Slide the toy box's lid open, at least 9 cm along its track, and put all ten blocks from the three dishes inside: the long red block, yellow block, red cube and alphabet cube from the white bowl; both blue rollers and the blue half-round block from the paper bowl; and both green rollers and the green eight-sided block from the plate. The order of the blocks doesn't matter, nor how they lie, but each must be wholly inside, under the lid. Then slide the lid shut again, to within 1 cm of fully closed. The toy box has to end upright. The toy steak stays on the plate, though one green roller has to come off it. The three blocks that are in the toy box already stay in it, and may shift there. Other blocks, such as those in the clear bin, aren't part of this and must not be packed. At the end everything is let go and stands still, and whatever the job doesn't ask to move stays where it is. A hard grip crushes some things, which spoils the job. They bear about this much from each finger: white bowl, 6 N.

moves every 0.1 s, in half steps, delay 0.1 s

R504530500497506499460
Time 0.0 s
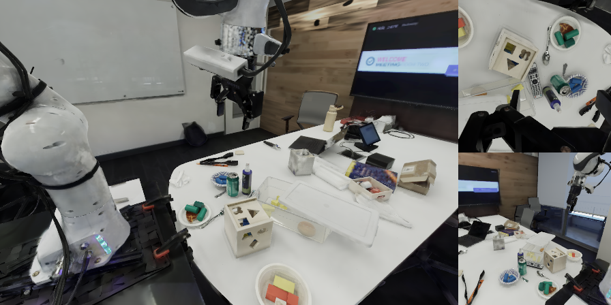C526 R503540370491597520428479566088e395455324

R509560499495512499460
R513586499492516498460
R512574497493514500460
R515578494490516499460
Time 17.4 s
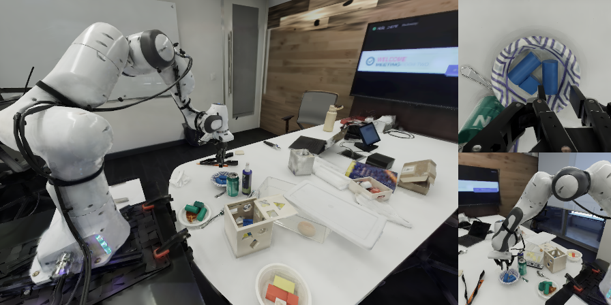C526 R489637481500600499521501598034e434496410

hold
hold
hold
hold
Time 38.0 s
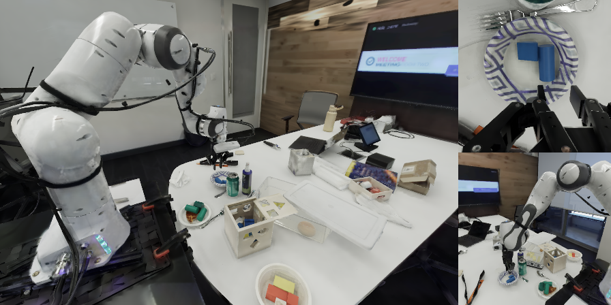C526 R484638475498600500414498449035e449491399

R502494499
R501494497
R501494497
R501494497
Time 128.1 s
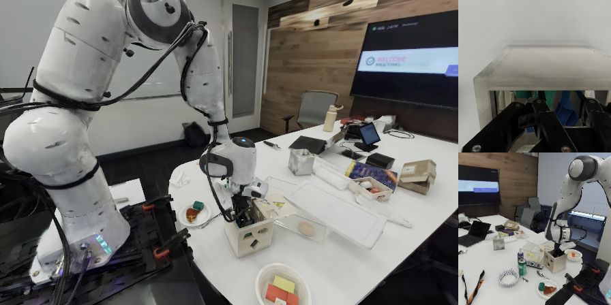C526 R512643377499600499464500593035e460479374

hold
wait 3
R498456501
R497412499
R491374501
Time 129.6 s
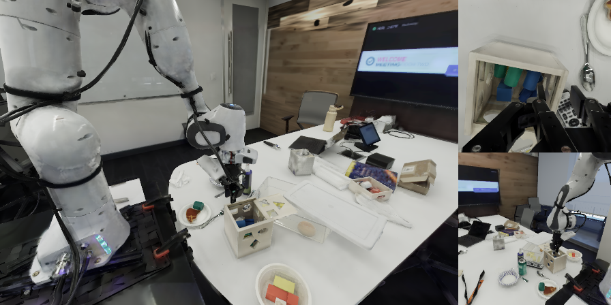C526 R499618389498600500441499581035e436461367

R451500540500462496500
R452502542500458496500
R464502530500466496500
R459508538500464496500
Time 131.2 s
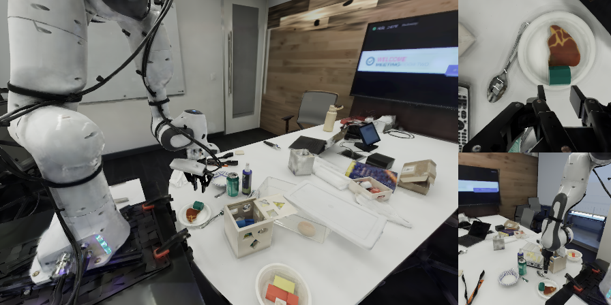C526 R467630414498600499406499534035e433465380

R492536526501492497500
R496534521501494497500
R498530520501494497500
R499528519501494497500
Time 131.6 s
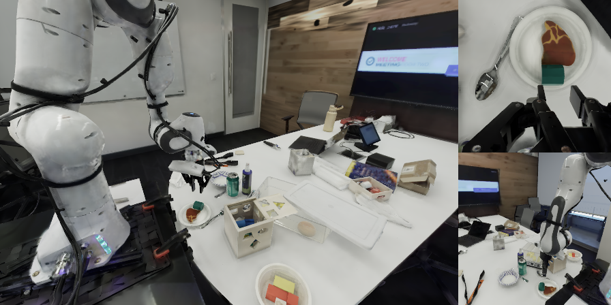C526 R465633417499600499405499531035e434467383

R498528520
R497528518
R500524516
R503522512
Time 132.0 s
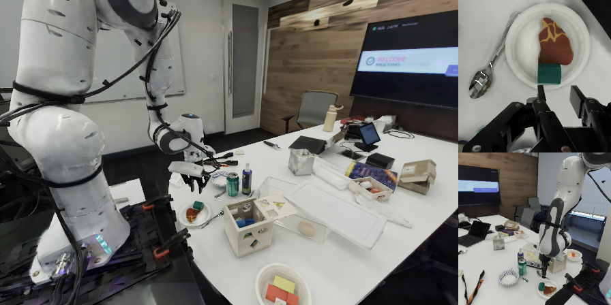C526 R463635418499600499404499528035e435469384

R506518510
R508516509
R508516509
R507514508
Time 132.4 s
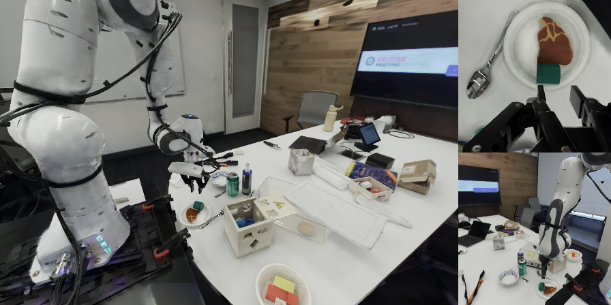C526 R464635419499600499404499528035e435470385

R504514507
R503512505
R502506503
hold
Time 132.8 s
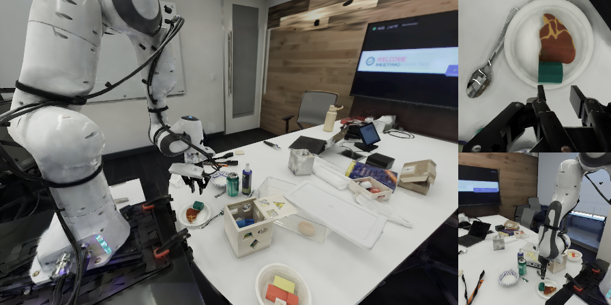C526 R464637419500600500404500529035e436471387

hold
R500496500
R499496498
R499496498
R499496498
R499496498
R499496498
R499496498
R499496498
R499496498
R499496498
R499496498
R499496498
R499496498
R498498497
hold
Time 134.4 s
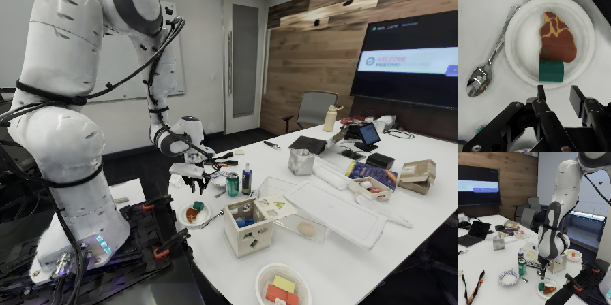C526 R464637420500600500404500529035e436471387

hold
hold
hold
hold
R499530505500498500519
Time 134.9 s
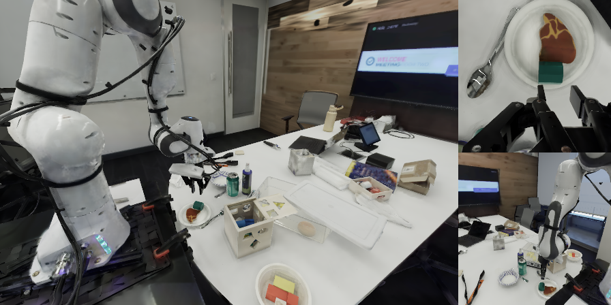C526 R464637419500600500404500529035e436471387

R499556510500500500519
R500566512500500500515
R502582508500502500506
R506586506
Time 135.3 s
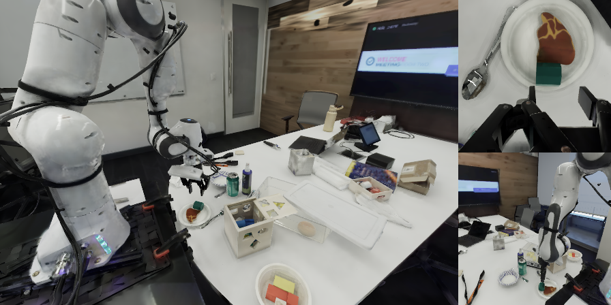C526 R463641420500600500404500528054e438474390

R508576507
R508568507
R508560507
R507554508
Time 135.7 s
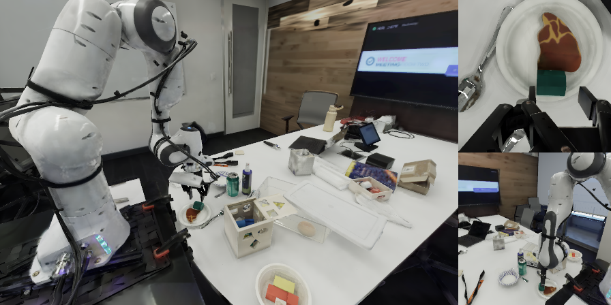C526 R463648419500600499404501529054e442481394

R507548508
R505544509
R505542509
R504542507
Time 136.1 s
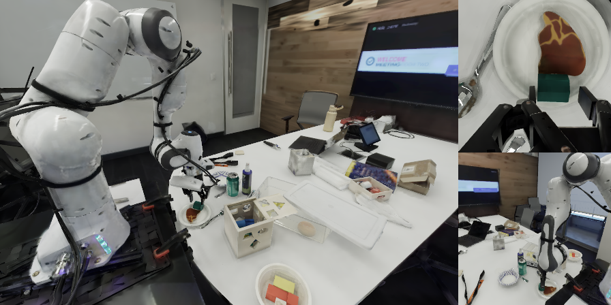C526 R463652419501600499404501529054e445484396

R504542507
R506538506
R506534506
R506528506
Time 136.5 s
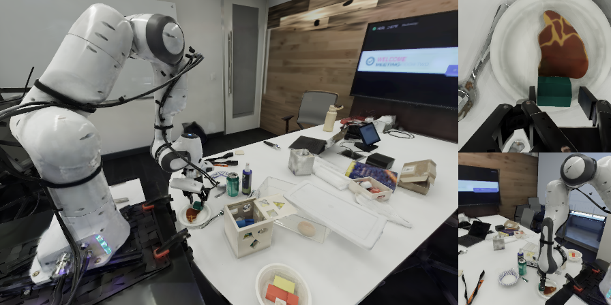C526 R463655419501600499404501529054e446486397

R504524507
R504522507
R504520507
R503520505
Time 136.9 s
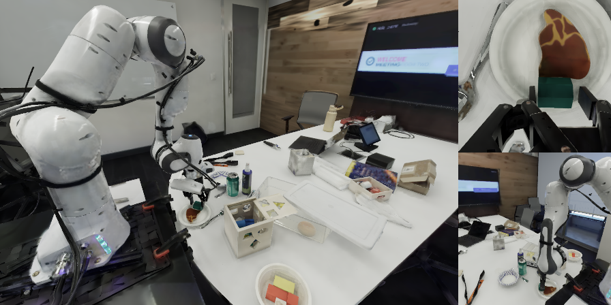C526 R463656420500600499404501530054e447488398

R504516502
R501510502
hold
hold
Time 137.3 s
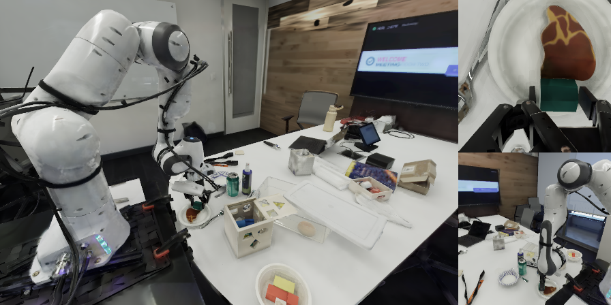C526 R464658420500600500404500529054e449490398

R498494501
R500494500
R500494500
R500494500
R500494500
R500494500
R500494500
R500494500
R499494498
R499496498
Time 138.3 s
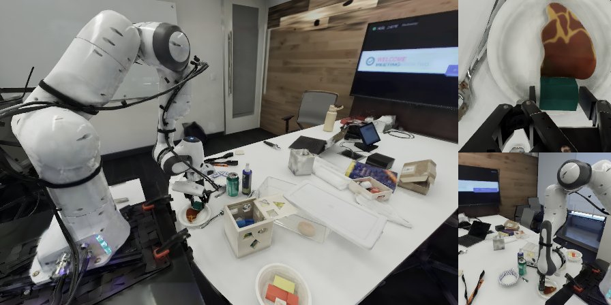C526 R464658420500600500404500529054e449490398

R498496497
R497498495
R497498495
R497500495
hold
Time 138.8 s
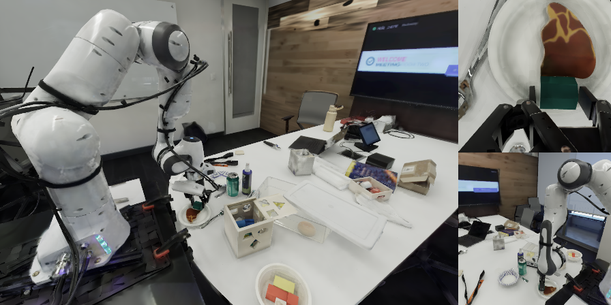C526 R464658420500600500404500529054e449490398

hold
hold
hold
hold
R500500500500500500460
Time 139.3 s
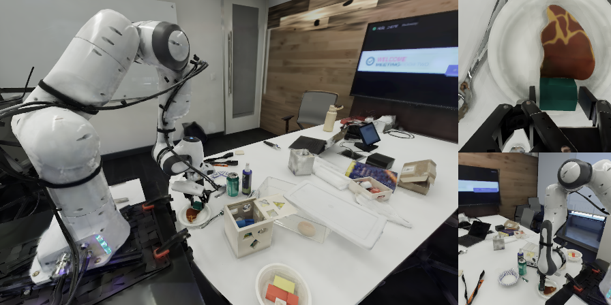C526 R463658420500600500404500529054e449490398

R500500500500500500460
R500500500500500500460
R500500500500500500460
R500500500500500500460
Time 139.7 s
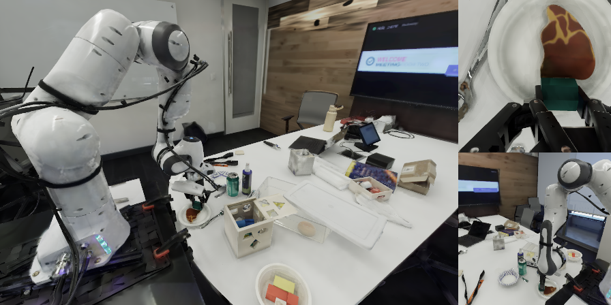C526 R463658420500600500404500529041e449490398

R500500500500500500460
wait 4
R502452499
R503406498500498500490
R510362494499494498490
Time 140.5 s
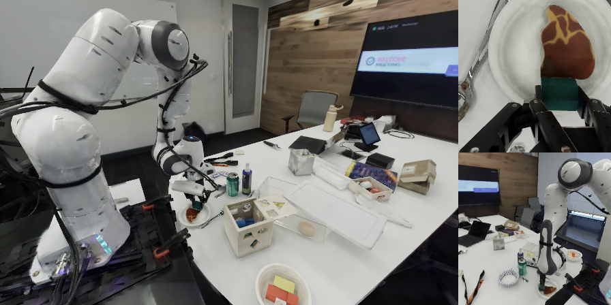C526 R464655420500600500404500529040e446485396

R516334491501492497490
R529326478501488497490
R541330467502486496490
R562358452502476492490
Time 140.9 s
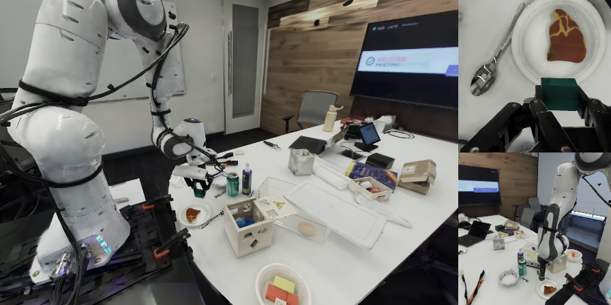C526 R469633419502600499403502525040e435470385

R578384443503466489490
R583424440502462487490
R585454444500462488490
R585474448500462488490
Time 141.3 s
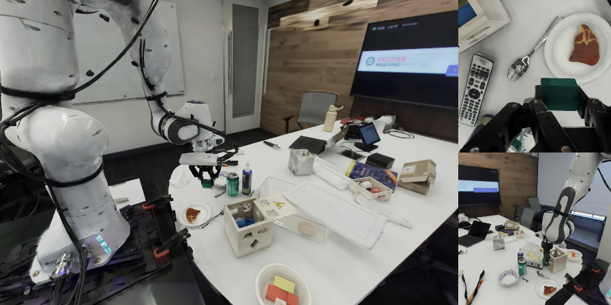C526 R481618411508600501401508511040e429460371

R566486466500470493490
R573494467502472492490
R583496468503470489490
R598498466504468486490
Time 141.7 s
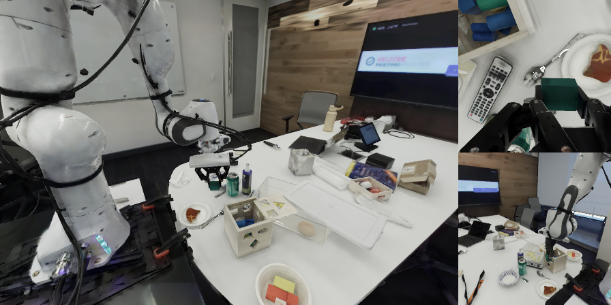C526 R489617404510599501401510498040e431459367

R584502474503472489490
R589506474502472487490
R593510473502470487490
R600512472502468487490
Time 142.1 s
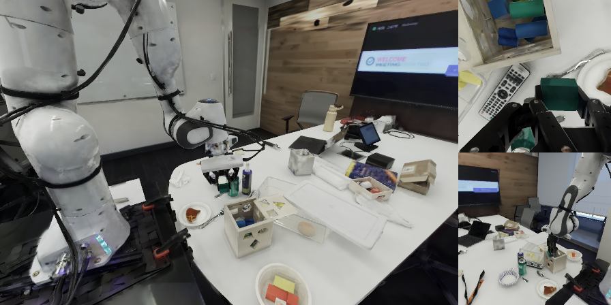C526 R499615398514599504402514487040e435460364

R588516476500474488490
R582516478500476488490
R573516486501478490490
R566516490501478490490
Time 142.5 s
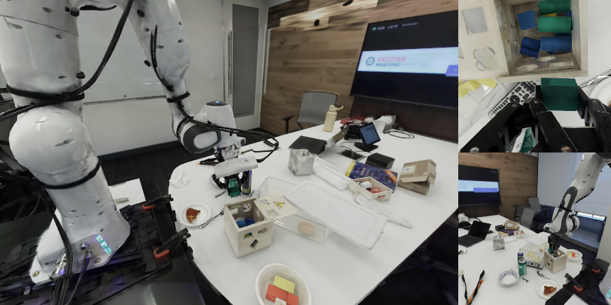C526 R508616393517598505404518477040e440461362

R562516492502480492490
R556514493500482493490
R551514496500486493490
R546514499501486495490
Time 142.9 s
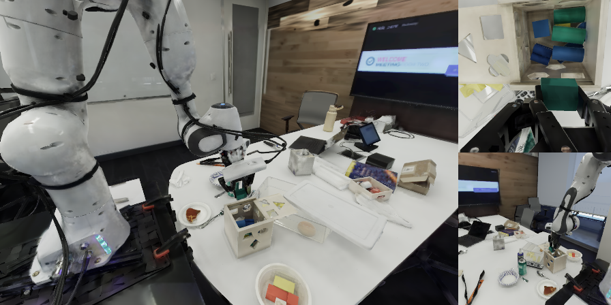C526 R513616390519598506406520471040e443462360

R542514501503488494490
R542514501503488494490
R543514498503488494490
R539512500501490495490
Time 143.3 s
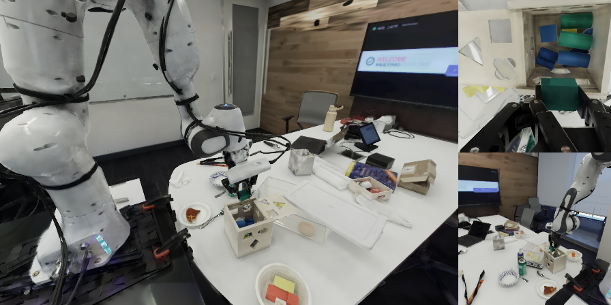C526 R516616389519598507407520468040e445463359

R533512504501492495490
R527512507501492495490
R526512508501492495490
R526512508501494495490
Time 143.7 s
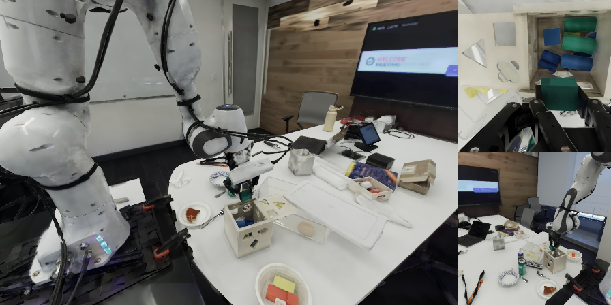C526 R517616389520598507408521467040e446463359

R526512508502494496490
R522512506
R515510503
R510506501
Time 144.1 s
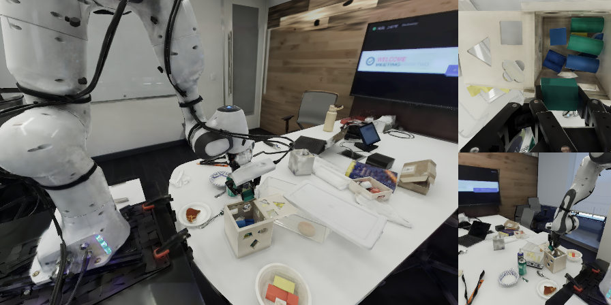C526 R520617389521597508409522465040e448464359

hold
R498498504
R497496502
R496496500
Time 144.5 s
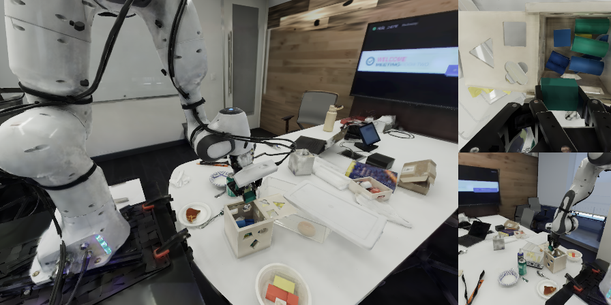C526 R521618390521597508409523464040e449465359

R496496498
R496496498
R496496498
R496496498
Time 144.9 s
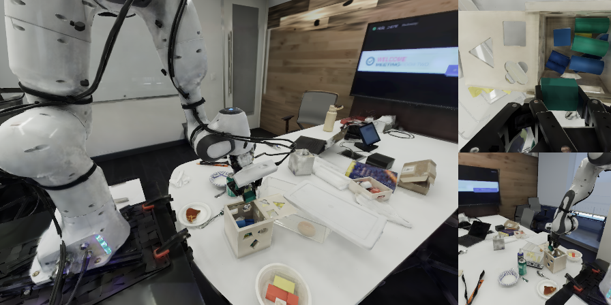C526 R521618390521597508409523465040e449465359

R497496499
R496496500
R496496500
R496496500
R496496500
R496496498
R497498499
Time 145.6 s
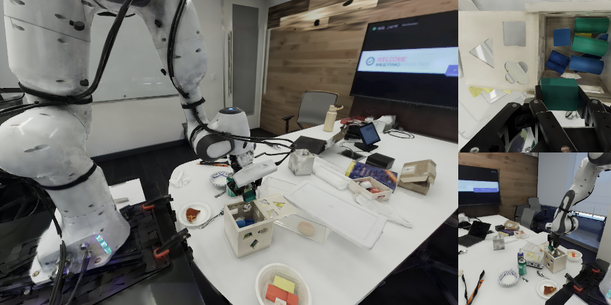C526 R520618390521597508409523465040e449465359

hold
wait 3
R502530499
R501558497
R503584498
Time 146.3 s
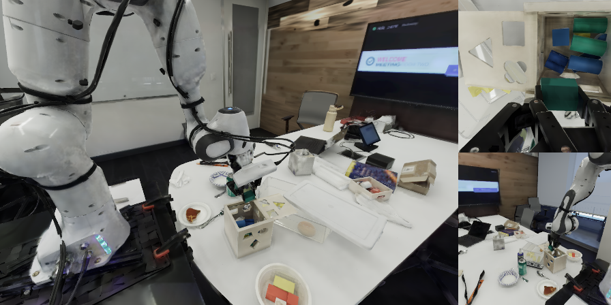C526 R520619389521597508409523465040e450466359

R506598499
R510586501
R516578504
R519568505
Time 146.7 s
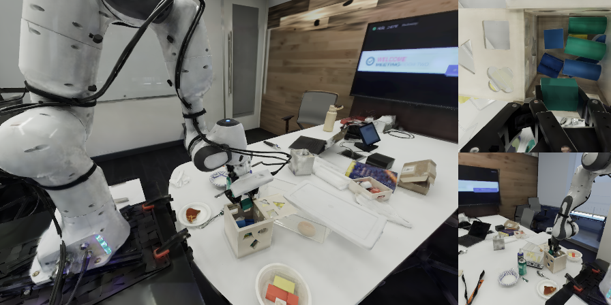C526 R518629389520598508409522465040e457471362

R519554505
R517548506
R516544504
R516536504
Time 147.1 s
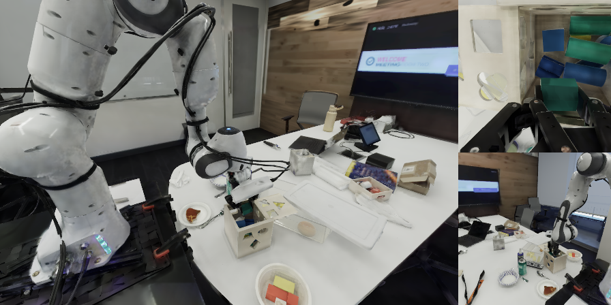C526 R518634389520598508409522465040e461475364

R515536505
R515536505
R514534504
R514536504
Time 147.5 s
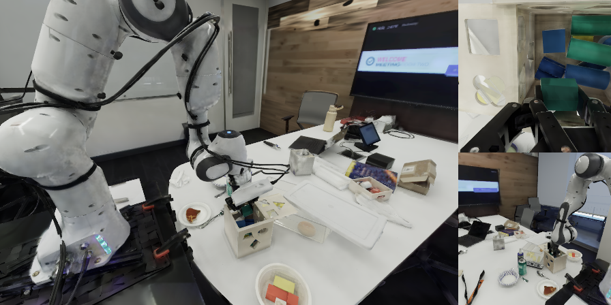C526 R519636389520598508409522465040e463477365

R512538505
R512538505
R512532505
R512528505
